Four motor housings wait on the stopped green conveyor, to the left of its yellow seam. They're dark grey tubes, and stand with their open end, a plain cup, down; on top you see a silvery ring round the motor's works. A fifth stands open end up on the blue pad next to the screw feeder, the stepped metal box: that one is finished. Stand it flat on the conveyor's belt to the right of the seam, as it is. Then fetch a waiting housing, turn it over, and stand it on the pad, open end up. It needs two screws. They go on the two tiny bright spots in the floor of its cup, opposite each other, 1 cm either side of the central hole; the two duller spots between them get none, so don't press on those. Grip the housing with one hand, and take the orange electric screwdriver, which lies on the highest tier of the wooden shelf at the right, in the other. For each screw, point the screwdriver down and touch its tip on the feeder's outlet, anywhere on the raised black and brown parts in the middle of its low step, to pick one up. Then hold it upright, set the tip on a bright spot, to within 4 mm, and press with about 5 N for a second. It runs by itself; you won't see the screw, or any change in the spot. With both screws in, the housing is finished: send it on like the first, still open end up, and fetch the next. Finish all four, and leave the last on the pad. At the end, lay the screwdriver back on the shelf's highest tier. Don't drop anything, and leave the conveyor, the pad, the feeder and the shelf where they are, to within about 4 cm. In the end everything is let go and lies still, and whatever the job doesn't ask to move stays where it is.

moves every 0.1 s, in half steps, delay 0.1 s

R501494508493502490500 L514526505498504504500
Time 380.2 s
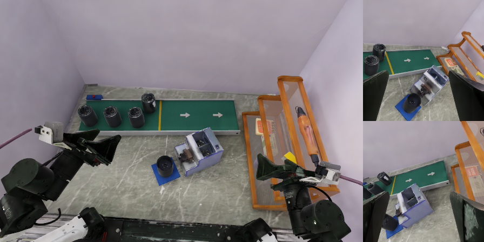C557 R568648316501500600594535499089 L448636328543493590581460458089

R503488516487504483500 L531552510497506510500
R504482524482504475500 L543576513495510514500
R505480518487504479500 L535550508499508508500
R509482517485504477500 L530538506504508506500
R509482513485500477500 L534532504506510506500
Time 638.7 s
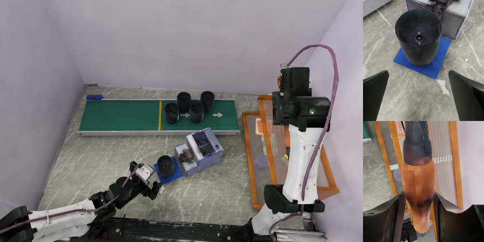C557 R588652352542571556591463479037 L475727329563532571575500434089

R496494506506500502490
R498496502
hold
R498500496
R498500496
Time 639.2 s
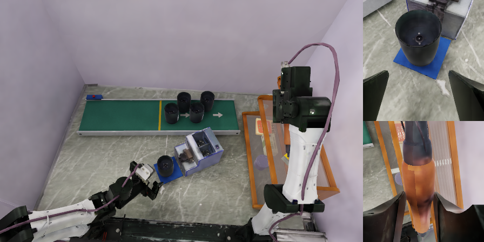C557 R588651354542570558591464478037 L475727329563532571575500434089

R498500496
R498500496
R498500496
R498500496
R498500496
hold
R500500496
R530500496496504494490
R560500498491506487490
R560500498491506487490
R574500501487506483490
R579500511485504479490
R565502514487502483490
R573508509483504481490
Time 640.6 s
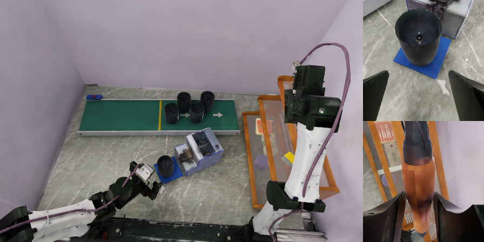C557 R599650352549569553587458474037 L475727329563532571575500434089

R573506509483504479490
R573502509485504479490
R577500511485504479490
R555498513489502483490
R535496514493500486490
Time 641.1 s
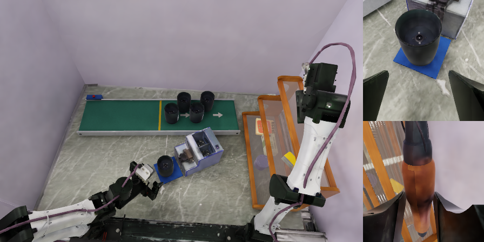C557 R611651352557569546582449474037 L475727329563532571575500434089

R519518515485498491490
R513536517478498493490
R513554519470498494490
R511570521464498496490
R511582519466496508490
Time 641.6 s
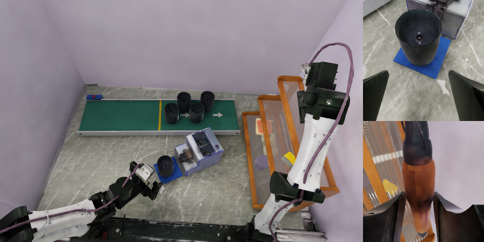C557 R614654353558570541581446478037 L475727329563532571575500434089

R509578517473494516490
R507562516481494517490
R503556514488492525490
R501554512490490527490
R499550510490490527490
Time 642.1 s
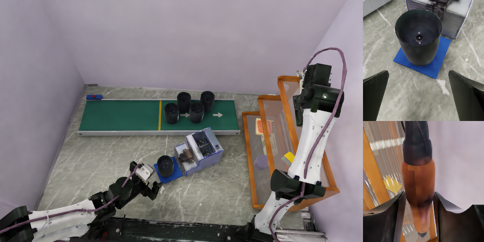C557 R614663354553578534585449484037 L475727329563532571575500434089

R495550508490488527490
R493548508492488525490
R492546506492486525490
R493544508489486521490
R492534506491486519490
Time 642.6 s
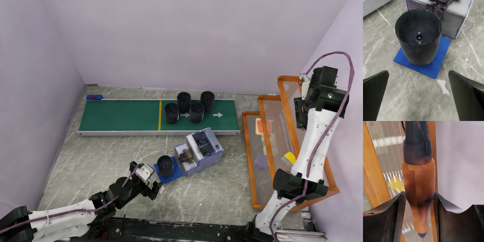C557 R615669355542585534591461487037 L475727329563532571575500434089

R492530506493488516490
R492532506491490515490
R494532506491490513490
R494532504491492511490
R494532504491492511490
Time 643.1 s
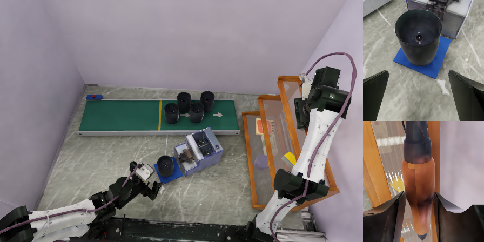C557 R615670355538586535592463490037 L475727329563532571575500434089

R494530504491494511490
R494528504491494511490
R494526502493494510490
R494526502493496508490
R496524502493496508514
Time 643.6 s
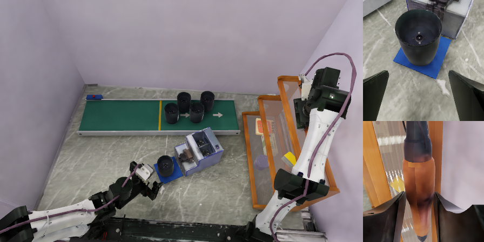C557 R615671356536586535593464492037 L475727329563532571575500434089

R496520500492498506512
R496512498494500504510
R496508498
R496508498
R496508496
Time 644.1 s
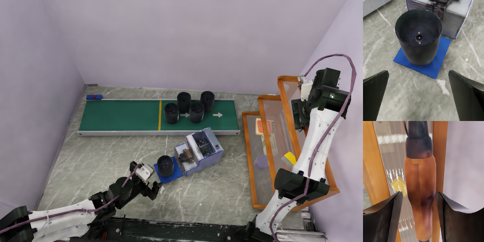C557 R615672356534588534594466493048 L475727329563532571575500434089

R496506496
R496506496
R496506496
R498506496
R500506496
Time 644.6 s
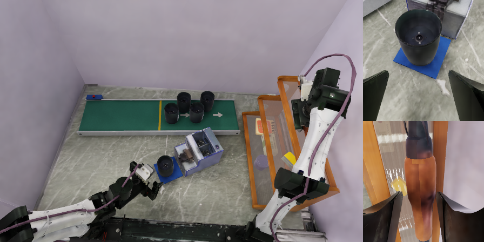C557 R615673356534588534594466493048 L475727329563532571575500434089

R498506496
R498506496
R498506496
R498506496
R498506496
R498506496
R498506496
R498506496
R494484498506494502506
R490462499514488501506
R482438499524486500514
R472414502534482500510
R468392506546480495515
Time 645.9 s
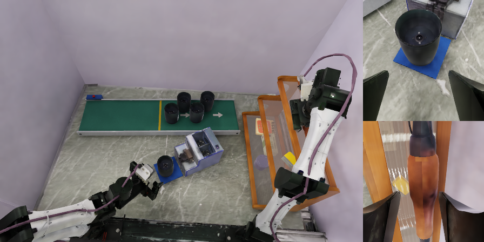C557 R613672356531588535595468495058 L475727329563532571575500434089

R468378506554480491509
R476400502544484491506
R484408501539488489500
R490416503535490488500
R494424504531492488500
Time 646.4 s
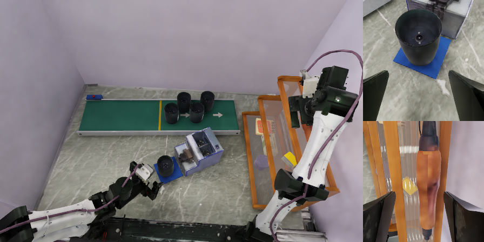C557 R610665356527585546596471497070 L475727329563532571575500434089

R496428504529492488500
R496432502529494488500
R498446502523494488500
R498462502517496491500
R500474506512498493500
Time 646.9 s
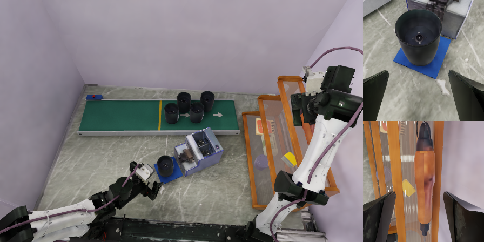C557 R609658356529579554595468496070 L475727329563532571575500434089

R503492512
R503508514
R505510512
R505512510
R505510508
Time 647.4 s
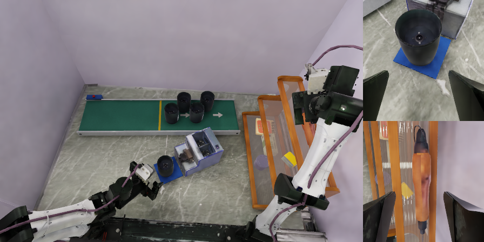C557 R609654356530575559594466496070 L475727329563532571575500434089

R502508504
R502504500
R500498494
R499494492
R497494492
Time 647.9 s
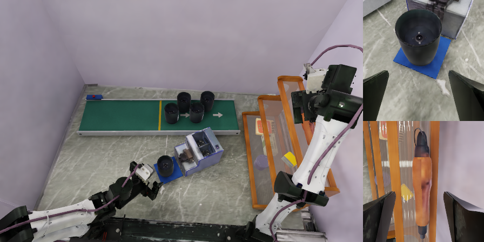C557 R609656358529577557594467496070 L475727329563532571575500434089

R497496492
R497498492
R497498492
R497498492
R497498492
R497498492
R498498494
R498500494
R500502498
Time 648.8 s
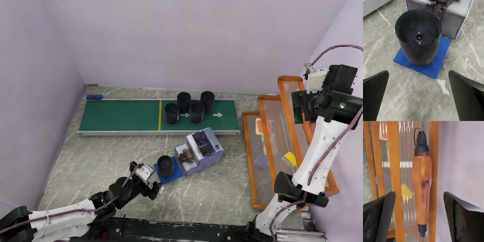C557 R609655357530576558594466496070 L475727329563532571575500434089

hold
R502502502
R502504502
R502504504
R502502504
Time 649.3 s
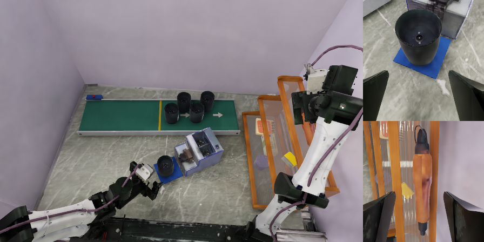C557 R609655356529576558594467496070 L475727329563532571575500434089

R502502504
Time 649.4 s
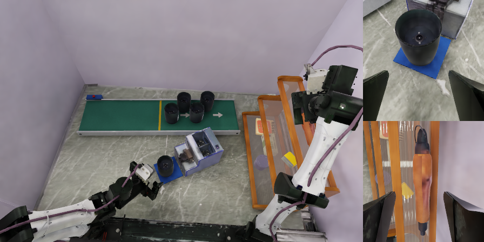C557 R609655356529576557594467496070 L475727329563532571575500434089

done
